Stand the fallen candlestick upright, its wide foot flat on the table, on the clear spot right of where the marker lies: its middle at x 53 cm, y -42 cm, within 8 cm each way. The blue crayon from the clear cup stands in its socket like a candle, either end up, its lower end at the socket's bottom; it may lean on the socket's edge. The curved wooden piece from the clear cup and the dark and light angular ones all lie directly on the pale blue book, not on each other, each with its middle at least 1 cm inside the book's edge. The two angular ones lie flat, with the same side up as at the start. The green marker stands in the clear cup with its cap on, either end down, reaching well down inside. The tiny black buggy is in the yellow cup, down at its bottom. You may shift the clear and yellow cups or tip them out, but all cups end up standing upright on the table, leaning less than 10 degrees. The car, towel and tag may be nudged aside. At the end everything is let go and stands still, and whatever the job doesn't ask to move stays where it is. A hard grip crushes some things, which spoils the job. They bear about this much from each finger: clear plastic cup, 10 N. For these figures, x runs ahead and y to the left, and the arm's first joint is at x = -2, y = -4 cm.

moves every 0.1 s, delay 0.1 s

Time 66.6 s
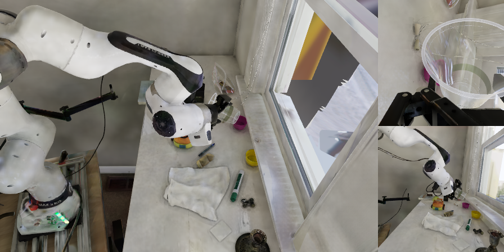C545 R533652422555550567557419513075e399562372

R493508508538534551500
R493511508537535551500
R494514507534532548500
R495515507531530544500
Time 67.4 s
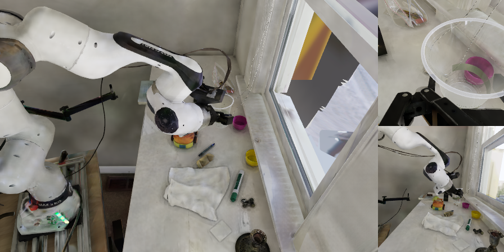C545 R531659426551554567582491444075e402563373

R499533504505504508500
R500524502503503505500
R501513502502502502500
R501505502
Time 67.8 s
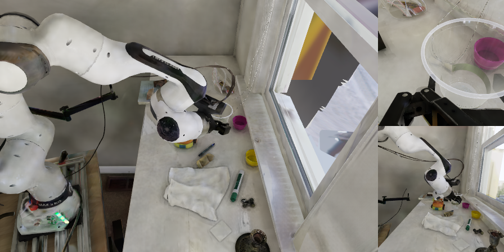C545 R531669427550555567580501440076e408565373

R500502501
R499502501
R499502501
R499502501
R499502501
R499502501
R499502501
R499502500
R499502500
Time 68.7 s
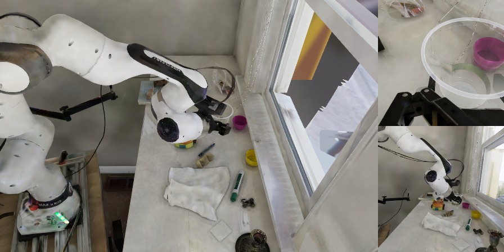C545 R531669427550555567579501439075e408565373

R499502500
R499502500500500501513
R499502500500500501513
R499501500500500501510
R500498499
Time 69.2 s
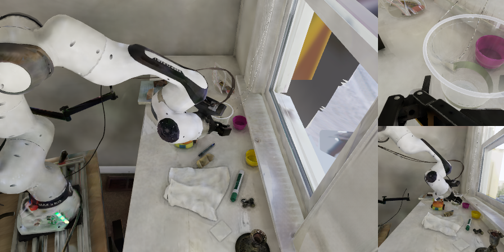C545 R530671428550555567579502439088e409565373

R497492493
R494490489
R484481479
R474473472
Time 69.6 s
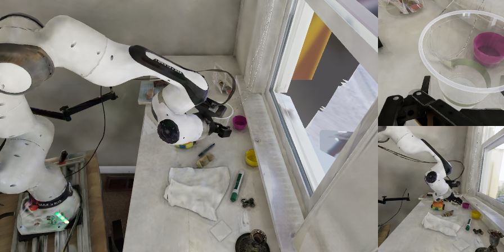C545 R531671426551556566578502438088e407565373

R463464465
R456458461
R458462463502499500484
R462469466501501500484
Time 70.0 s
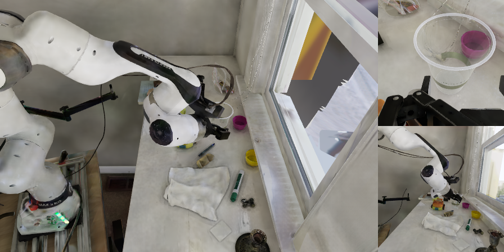C545 R526662415552556565578501437085e398562371

R478486466500507501487
R493500466500512502500
R513513459499519502500
R529521454499524501500
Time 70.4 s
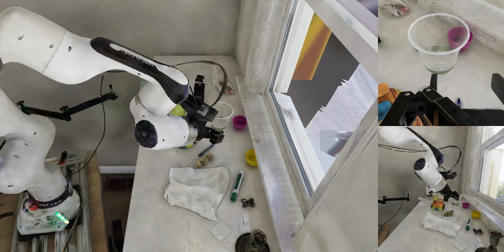C545 R525659404559557558570502428072e392561370

R542525452499526500500
R552528453499525499500
R557527459498522499500
R558526462498519499500
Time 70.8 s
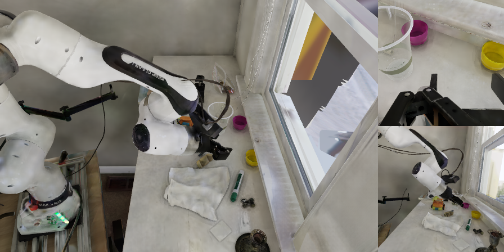C545 R534665392570557542550503413072e399562370

R549521471498514498500
R540515477498509498500
R527508484498505498500
R517501489498503498500
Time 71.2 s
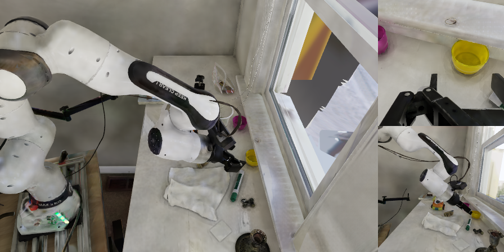C545 R546672386576557532537503407072e412566370

R510496492498501498500
R506494494498500498500
R504494494498500498500
R503495495
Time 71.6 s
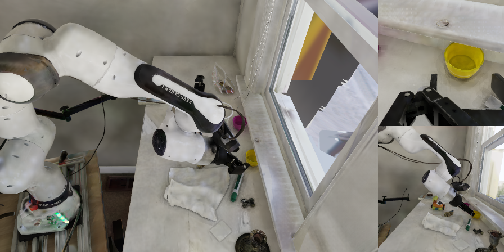C545 R548672385576557530535502406072e415568369

R503496495
R502498497
hold
hold
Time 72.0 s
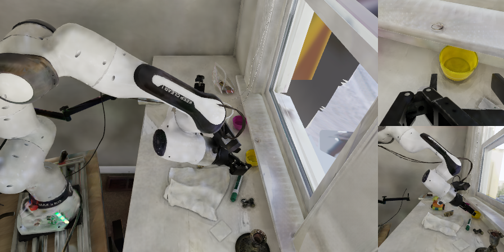C545 R549671383577557529535500406072e415568369

R499500502
hold
hold
hold
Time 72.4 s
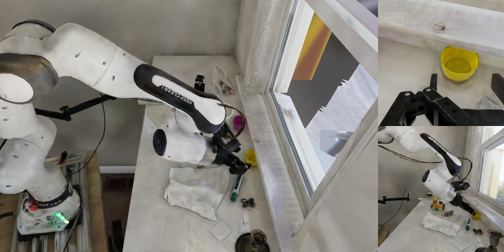C545 R549671384577557529535500406072e415568369

hold
R502502501
R504504502
R504504502
R507505502
R508506503
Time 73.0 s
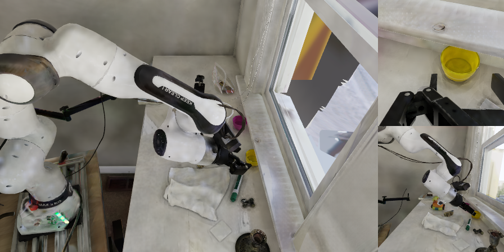C545 R550672384577557529535501406072e416568369

R509506503
R509506504
R510507504
R510506504
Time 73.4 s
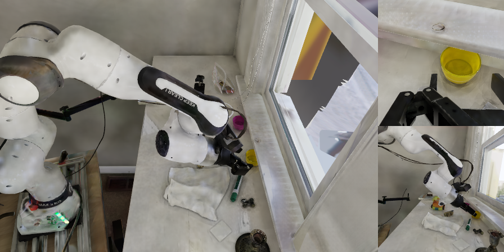C545 R551673384577556529535501406072e418569369

R510507504
R510507505
R509507505
R509507505
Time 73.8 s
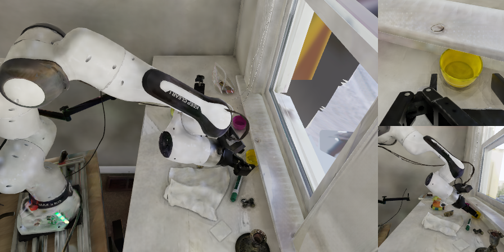C545 R554675385577556529535501406072e420570369

R510507505
R509506505
R510507506
R510507506
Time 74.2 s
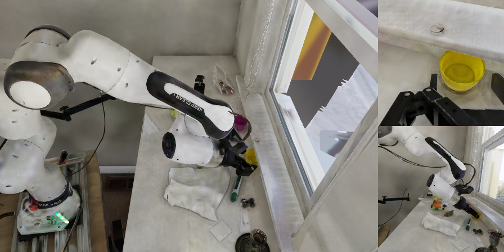C545 R556676385577556530535501406072e423571369

R509507506
R509507505
R509507505
R508506504
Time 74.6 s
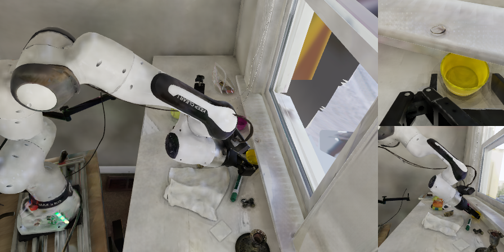C545 R557677386577556530535501406072e424573369

R506504503
R504503503
R503502502
R502501502
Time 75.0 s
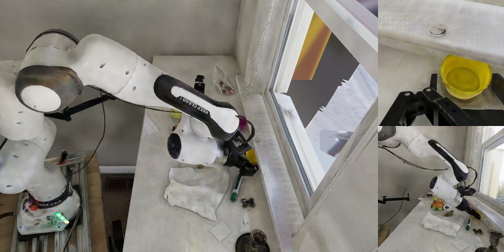C545 R558678387577556530535501406072e426573369

R502501502
R502501502
R501501501
hold
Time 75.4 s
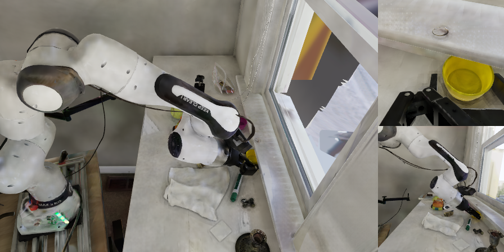C545 R559678388577557529535500406072e426574370

hold
hold
hold
hold
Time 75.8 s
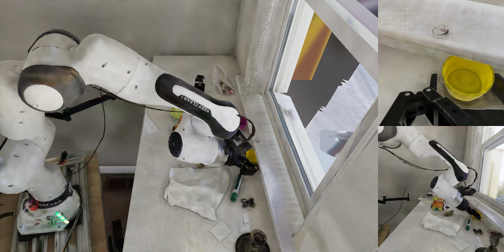C545 R559678387577557529535500406072e426574370

hold
hold
R500500500501500500460
R500500500500500500460
R500500500500500500460
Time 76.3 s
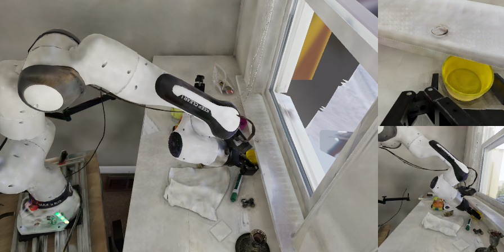C545 R559678387577557529535500406060e426574370

R500500500500500500460
R500500500500500500460
R500500500500500500460
R495499501500500500460
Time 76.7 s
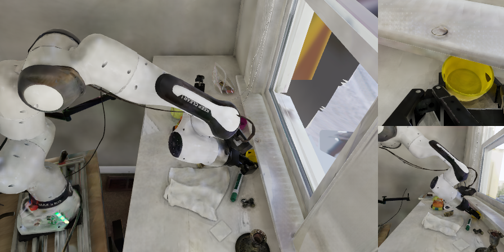C545 R559678387577557529535500406054e426574370

R490498501
R482497504
R473496506
R466496513
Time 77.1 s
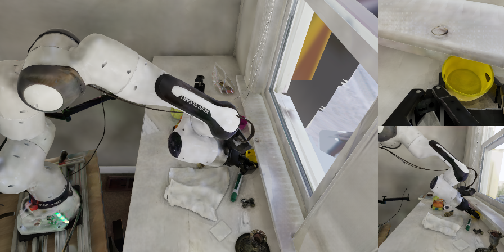C545 R558678388577557529534501406054e425573370

R461496518
R461496522
R463497524
R469498518
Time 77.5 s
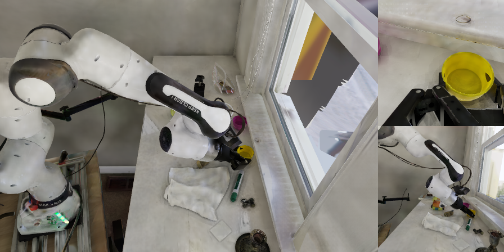C545 R550678394577557529534502406054e421571372

R476500511
R483500504
R487500499
R489500498
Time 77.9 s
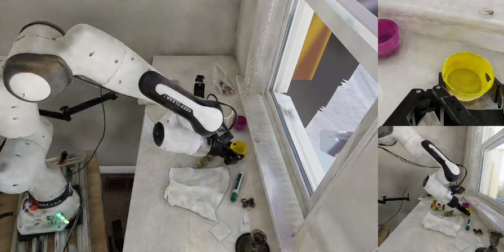C545 R547678397577557529534501406054e419570373

R489500498
R489500498
R489500498
R490500498
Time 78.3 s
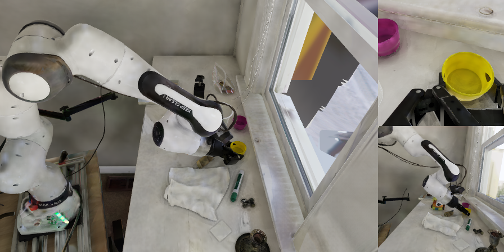C545 R546678397577557529534501406054e418569372

R493500499
R496500500
hold
hold
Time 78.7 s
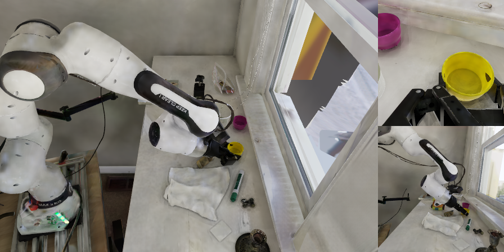C545 R544678396577557529535500406054e417569372

R502500501
R503500501
R502500501
R502500501
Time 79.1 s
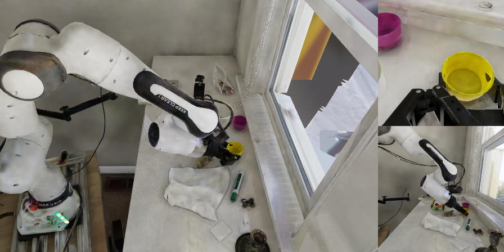C545 R543678397577557529535500406054e417568372

R502500501
R502500501
R502500501
R502500501
R502500500
R502500500
R502500500
R502500499
R502500499
R502500499
R502500499500500500518
R502499499500500500518
R502499499500500500518
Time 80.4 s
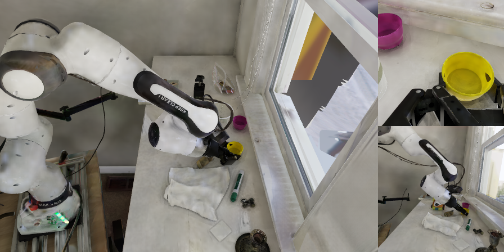C545 R543679397577557529535500406060e417568372

R502499499500500500512
R498494498
R493489496
R485478494
